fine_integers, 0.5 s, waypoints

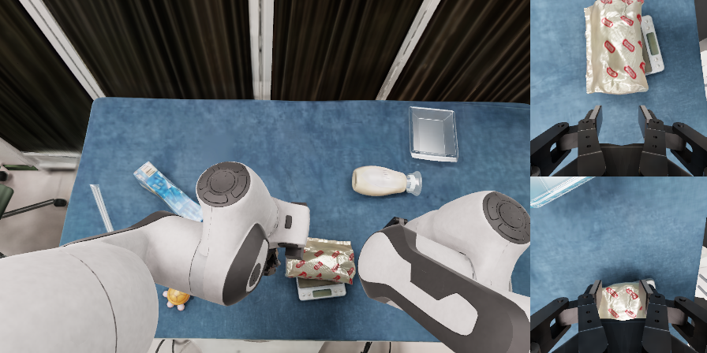R 319 -254 104, 1 19 -98, -99 16 2, 42. L 345 -48 105, -6 -22 -97, -99 16 2, 42. Camera 193 -24 856, 38 -1 -92, -2 -100 0
31941,-25429,10443,-19395,22856,2081,4199,34523,-4837,10464,19113,-22385,1963,4156

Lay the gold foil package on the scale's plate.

30113,-26767,14231,-19407,22776,1886,8498,34155,-1682,13962,19346,-22863,1849,8499
